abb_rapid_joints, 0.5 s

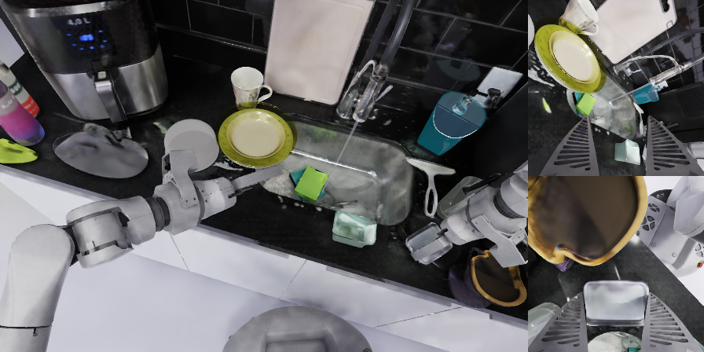R joints 85 -53 -156 -119 -44 48 28, 377 -267 38, 3 1 -100, -42 91 0, 101. L joints 54 59 -10 -106 -127 59 13, 510 152 153, 48 -76 -43, -15 -55 82, 93. Camera 173 218 734, 51 -11 -86, -8 -99 8
T_ROB_R: MoveAbsJ [85.1,-53.1,-155.7,-118.9,-43.8,48.5,27.9], vmax, fine, tool0;
T_ROB_R: g_MoveTo 101.0;
T_ROB_L: MoveAbsJ [54.4,58.8,-9.8,-106.3,-126.9,59.4,13.1], vmax, fine, tool0;
T_ROB_L: g_MoveTo 93.0;

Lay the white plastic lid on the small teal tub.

T_ROB_R: MoveAbsJ [86.2,-47.1,-144.9,-130.1,-7.6,17.2,52.3], vmax, fine, tool0;
T_ROB_R: g_MoveTo 87.9;
T_ROB_L: g_MoveTo 94.4;
